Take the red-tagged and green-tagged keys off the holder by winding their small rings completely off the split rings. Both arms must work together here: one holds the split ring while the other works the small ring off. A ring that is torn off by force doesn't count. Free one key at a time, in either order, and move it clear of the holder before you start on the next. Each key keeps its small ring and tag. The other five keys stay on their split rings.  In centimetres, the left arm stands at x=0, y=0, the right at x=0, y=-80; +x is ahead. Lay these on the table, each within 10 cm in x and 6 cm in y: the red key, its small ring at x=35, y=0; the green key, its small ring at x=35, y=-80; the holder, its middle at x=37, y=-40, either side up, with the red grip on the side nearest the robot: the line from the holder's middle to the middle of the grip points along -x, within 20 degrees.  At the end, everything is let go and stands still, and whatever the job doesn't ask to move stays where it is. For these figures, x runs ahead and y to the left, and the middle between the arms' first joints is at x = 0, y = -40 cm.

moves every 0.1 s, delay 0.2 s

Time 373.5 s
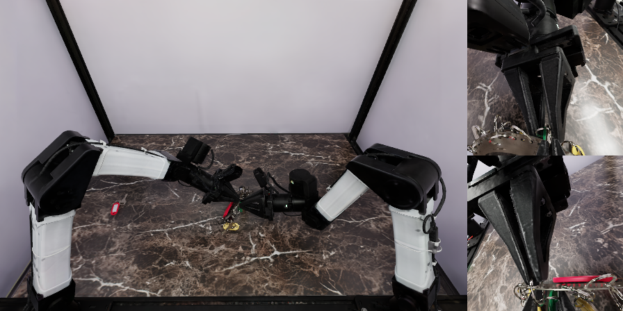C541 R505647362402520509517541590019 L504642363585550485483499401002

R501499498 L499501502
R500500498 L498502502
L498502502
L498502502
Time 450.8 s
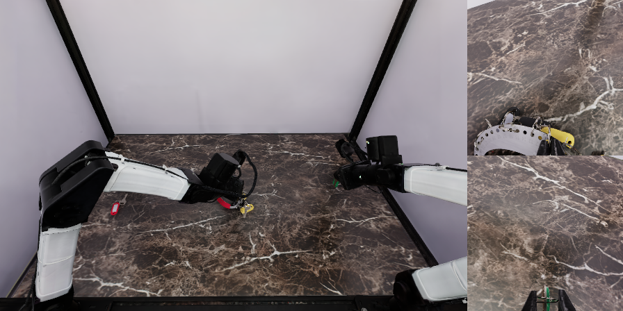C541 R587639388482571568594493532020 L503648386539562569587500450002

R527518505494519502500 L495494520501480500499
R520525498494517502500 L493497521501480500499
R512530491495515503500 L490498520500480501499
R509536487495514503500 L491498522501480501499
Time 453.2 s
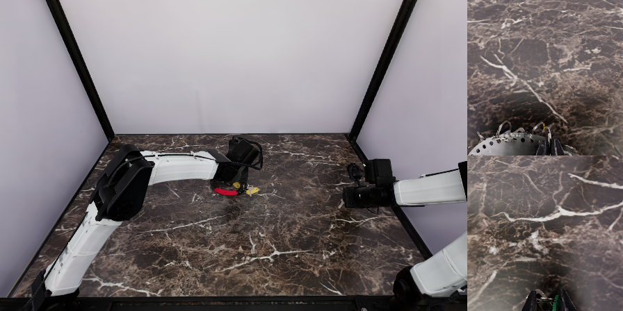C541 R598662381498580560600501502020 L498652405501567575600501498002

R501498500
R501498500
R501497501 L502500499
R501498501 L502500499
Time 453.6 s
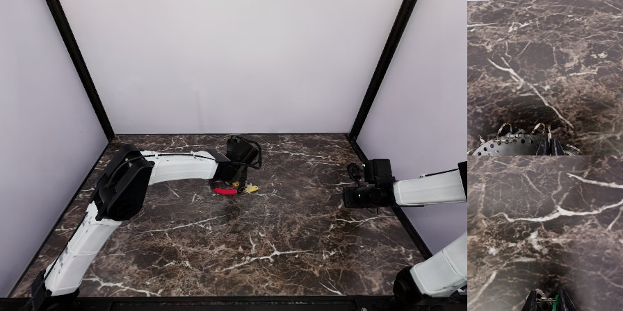C541 R598662381499580560600501501020 L497651406499566575600502500002

R500498502 L502500499
R500498502 L502500499
R500498502 L502500499
R500498502 L502500499
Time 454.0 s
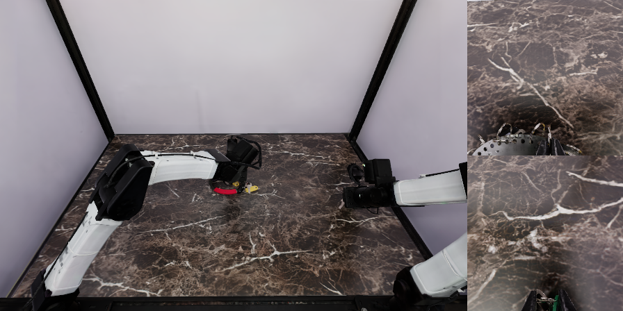C541 R598662381499581559600500501020 L497651406499566575600502500002

R500498502
R500498502501500500514 L501504499497501500499
R500499501501500500513 L500508499495501500499
R500497503502500500509 L499511499492501500499
R499496504 L499515498490501500499
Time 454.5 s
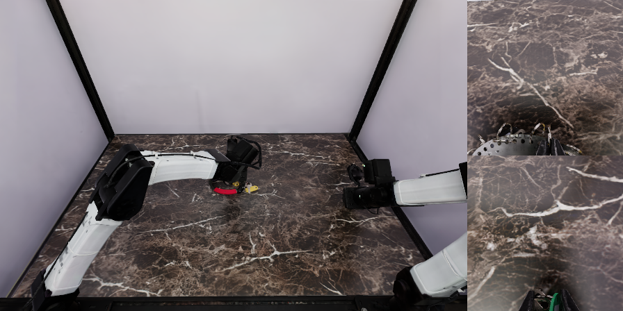C541 R598663380499582558600500501028 L497652406499566575600502500002

R499496504 L498517497488501500499
R499497504 L496518496487501500499
R499484502 L496519494487501500499
R499471499 L495520493486501501499
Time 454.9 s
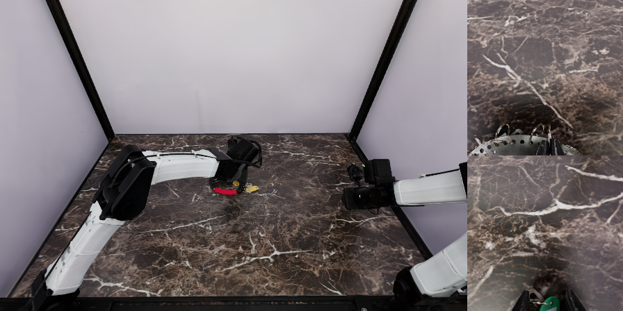C541 R599663380500582558600500501032 L497654406499569572600501500002

R499460493501499500500 L496517493488501501499
R499451492 L496515492490501501499
R499452490503499500500 L496513492492501501499
R499462486 L497511492494501501499
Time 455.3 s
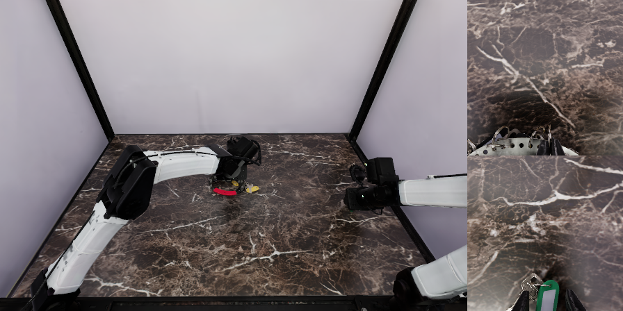C541 R599658376500583555600500501032 L497656407500574567600500500002

R499473484500499500500 L497510493494501501499
R499481491 L497510494495501501499
R499482495 L497509494495501502499
R499481499503499500500 L497507496496501501499
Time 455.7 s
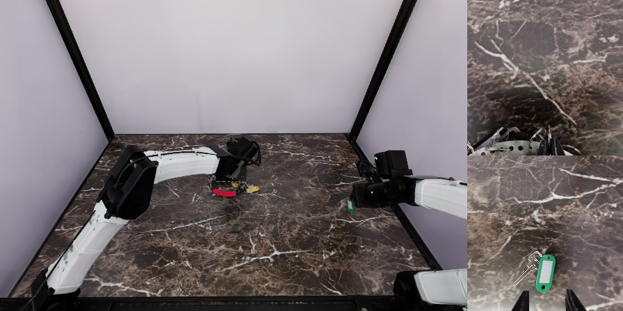C541 R599649370499584554600500501032 L497657406500575566600500500002

R499478501504499500500 L497506497497500501499
R499477503505499500500 L498504499
R499478504506499500500 L498503500
R499478504506499500500 L498503500
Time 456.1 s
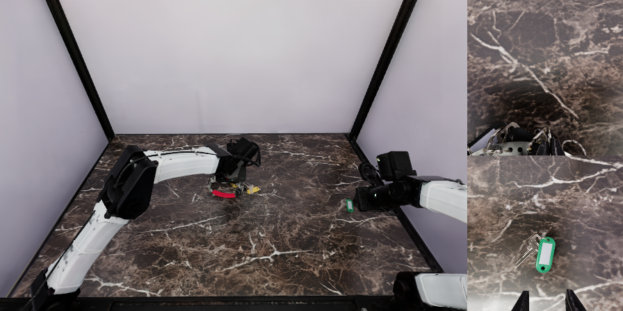C541 R599649366499586551600500501032 L496658405500578563600500499002

R499478504506499500500 L499502500
R499480505506499500500 L499502500
R499481508506499500500 L499502500
R499482511507499500500 L499502500
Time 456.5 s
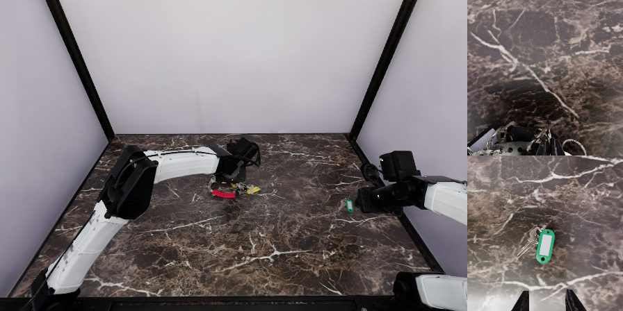C541 R599647363499587550600500501032 L496658405500578563600500499002

R499483513507499500500 L499502500
R499482514508499500500 L499502500
R500482515508499500500 L499502500
R500483514507499500500 L499502500
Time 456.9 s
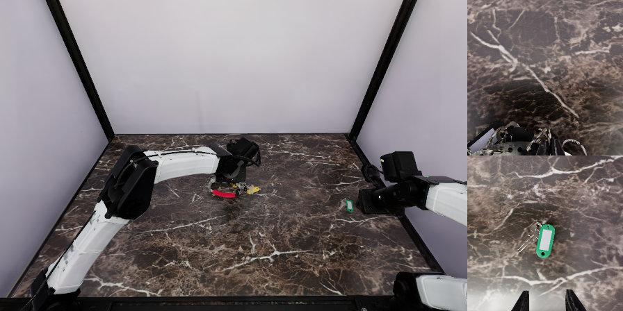C541 R599647362499587549600500501032 L496658405500578563600500499002

R500487511506500500500 L499502500
R499493508504500500500 L498502500
R499497505 L499502500
R500499503 L499502500
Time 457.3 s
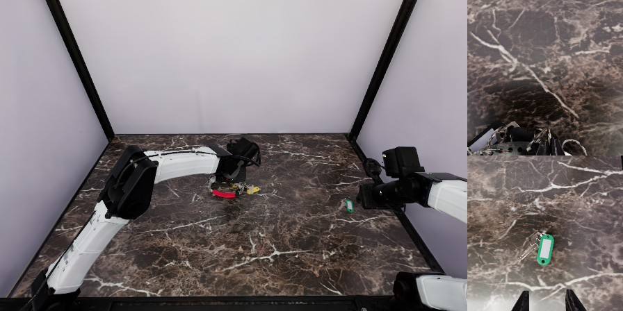C541 R599643365499585553600500501032 L496658405500578563600500500002

L499502500
L499501500
hold
R500502499
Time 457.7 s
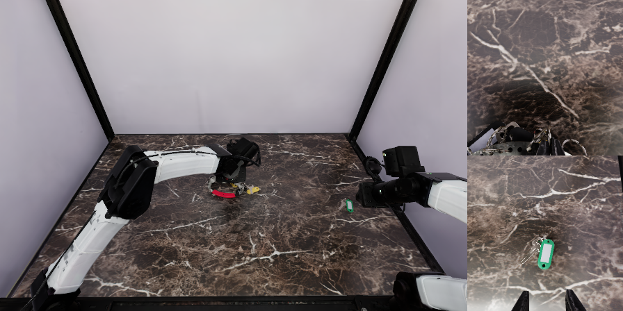C541 R598642366499584555600500501032 L496658405500578563600500500002

R500502499
R500502499
R500502499
R500502499
R500502499
R500502499
R500502499 L496501502
R500502499 L494501503500498501499
R500502499 L493501503
R500502499 L492501505
R500502499 L492499505501497500499
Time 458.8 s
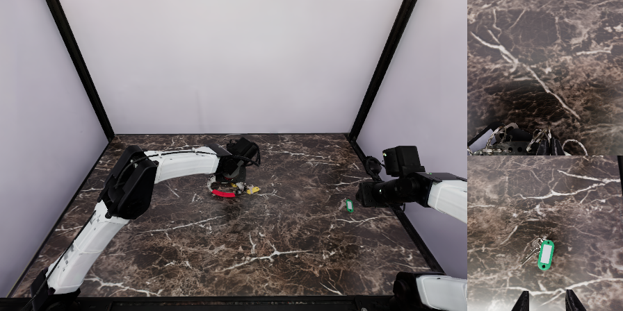C541 R598642366499583555600500501032 L496659405500578563600500500002

L493498504
L496497503
L499496501
L499495500
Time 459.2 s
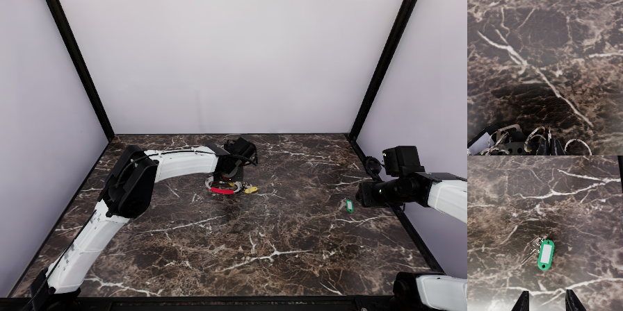C541 R598642366499584555600500501032 L494660406498578562600501502002

L500495500
L500495500
L500495500
L500496500
L500496500
L500496500
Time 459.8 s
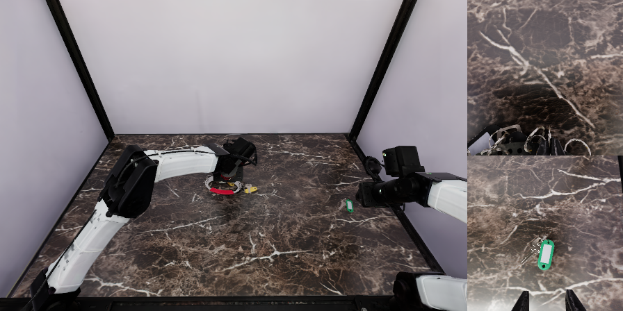C541 R598642366499584555600500501032 L493660407497578562600501503002

L501496499
L501496499
L501496499
L501496499
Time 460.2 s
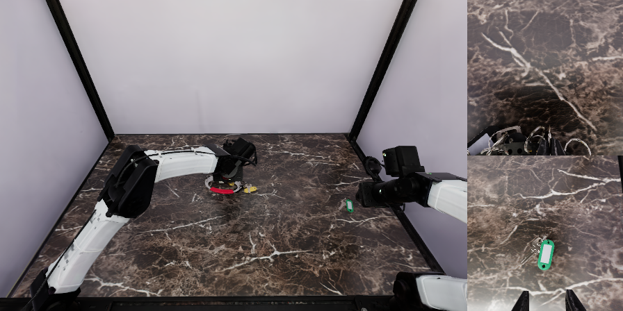C541 R598642366499584555600500501032 L493660407497577563600501504002

L501496499
L501496499
L501496499
L501496499
L501496499
L501496499
L502497500
L502497500
L503497500
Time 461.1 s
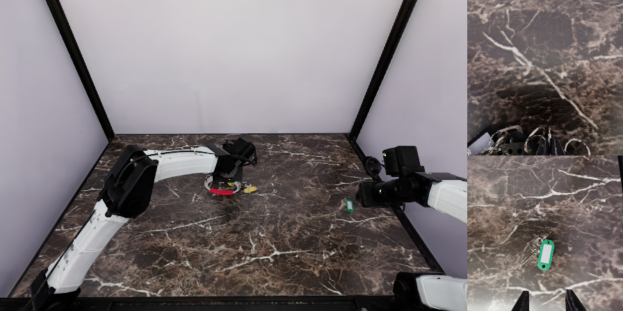C541 R598642366499584555600500501032 L493660407496578563600502504002

L503497501
L503497501500501499514
L503497501500501499508
L503497501500501499506
L502497501
L502497502
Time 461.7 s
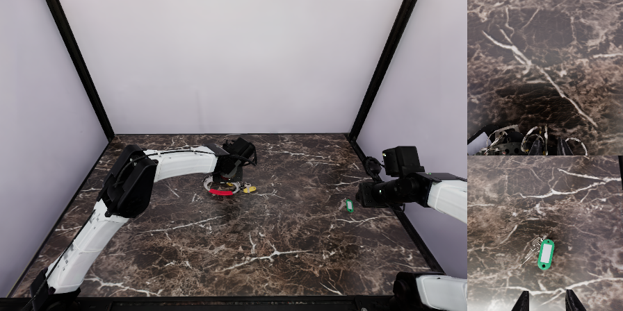C541 R598642366499584555600500501032 L493660406497578562600502503010

L502497502
L502497502
L502497502
L502497502
L502482498
L502466495
L500455484500501500500
L499447475500502499500
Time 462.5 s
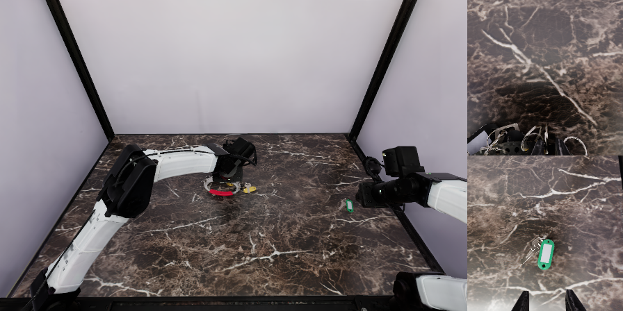C541 R598642366499584555600500501032 L493659406497579561600502503008

L497451467499504499500
L498463462498504499500
L497482462496504501500
L497499473496502503500
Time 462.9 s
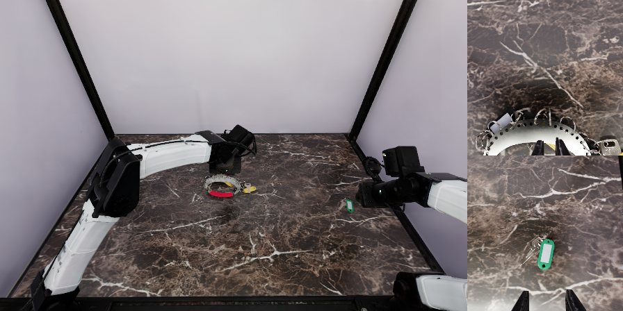C541 R598642366499584555600500501032 L492645401500579561600500500008

L497506477496501503500
L496506480497501502500
L496503480
L498496481
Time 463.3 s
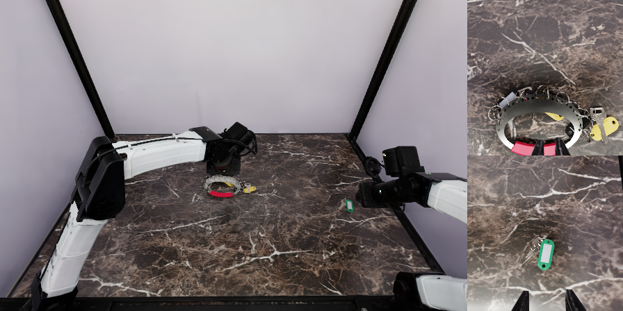C541 R598642366499584555600500501032 L491641393501582558600501496008

L501493485500500499500
L501495486
L499498487
L498500486499500501500
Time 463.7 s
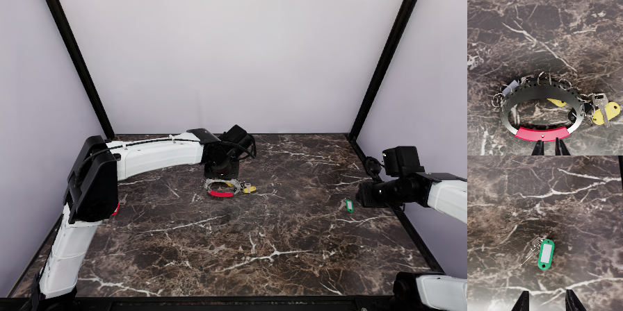C541 R598642366499584555600500501032 L491640389502583556600501494008

L498500487
L500500490
L500501492
L500502494
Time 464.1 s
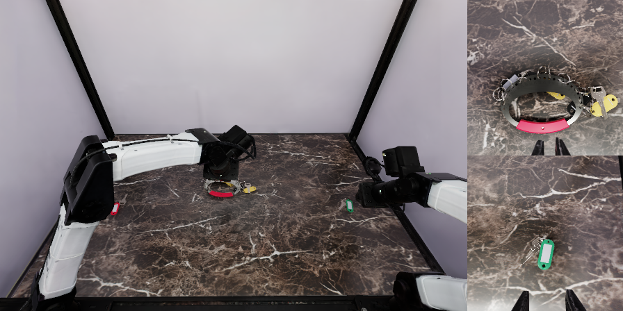C541 R598642366499584555600500501032 L490639387503583555600501493008

L499502494
L499502495
L499502495
L500501496
hold
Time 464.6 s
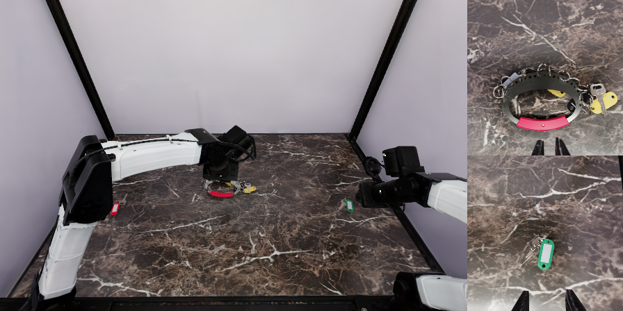C541 R598642366499584555600500501032 L490640385502584554600502493008

L500498501
L499498503
L499498503
L499499503
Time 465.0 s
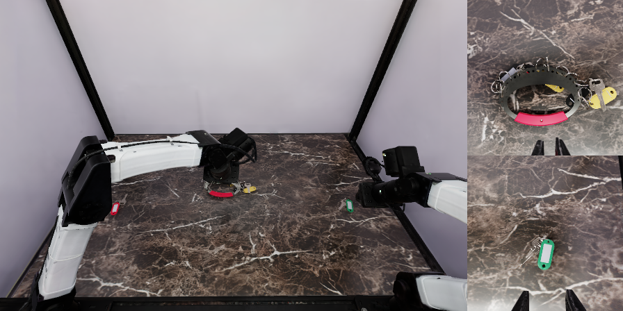C541 R598642366499584555600500501032 L491640384503584554600501493008

L499499503
L500499502
L500499502
hold
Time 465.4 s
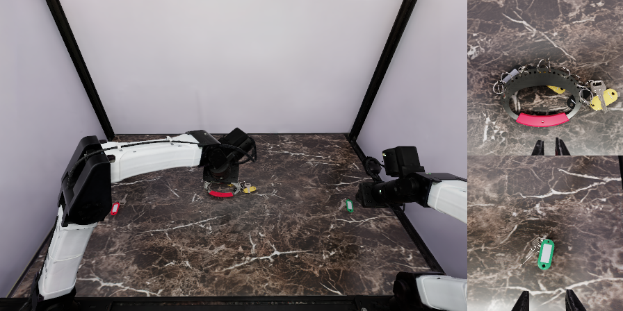C541 R598642366499584555600500501032 L490640384502584555600502494008

hold
hold
hold
hold
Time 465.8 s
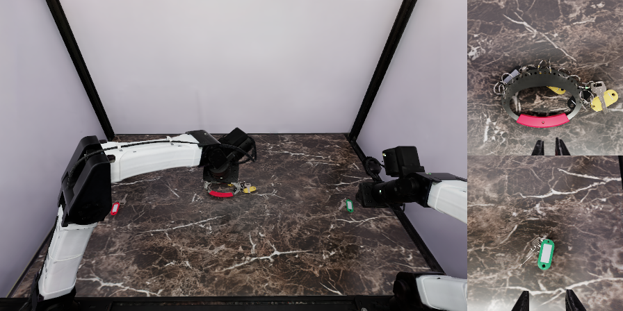C541 R598642366499584555600500501032 L490640384502583555600502494008

hold
hold
hold
hold
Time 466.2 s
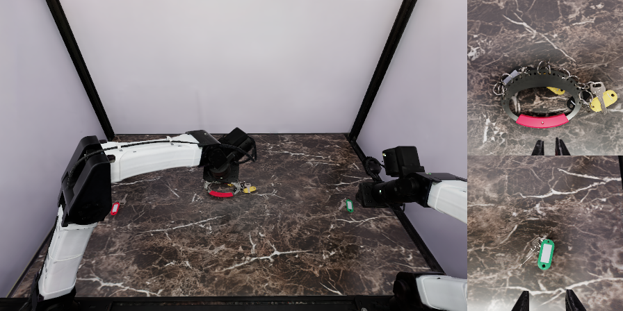C541 R598642366499584555600500501032 L490640385502583555600502494008

hold
hold
hold
hold
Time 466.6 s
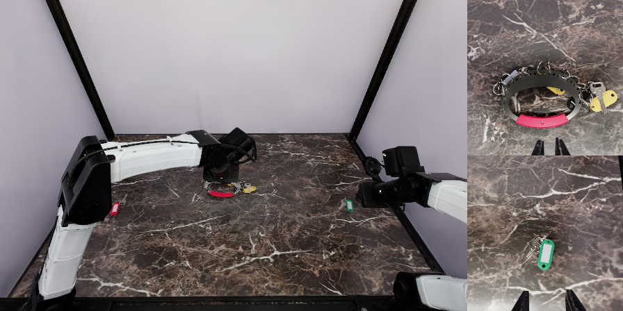C541 R598642366499584555600500501032 L490640385502583555600502494008

done
